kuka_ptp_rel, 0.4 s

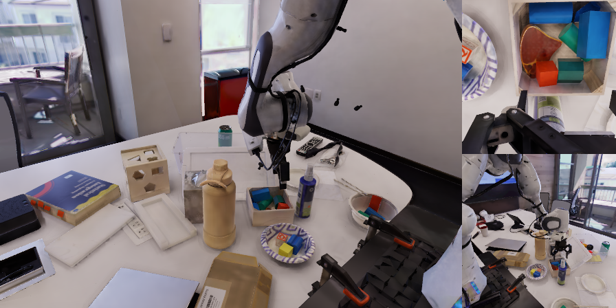R joints 19 42 -28 -123 31 155 94, 513 -132 126, -7 -8 -99, 80 -60 -1, 85. Camera 35 516 639, 65 -60 -47, -67 -75 2

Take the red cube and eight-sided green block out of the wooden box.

PTP_REL {A1 -3.12, A2 4.72, A3 3.40, A4 2.24, A5 2.09, A6 3.57, A7 -2.01}
GRIP(84.5)
